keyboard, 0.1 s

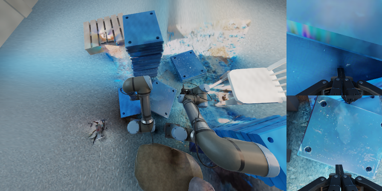R 359 931 262, -37 93 3, 8 0 100, 1. L -55 1238 399, 1 100 2, -13 2 -99, 0. Camera 1317, -6 95 30, 100 6 0

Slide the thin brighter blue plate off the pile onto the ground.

R> x1 L> a1 r1 s1
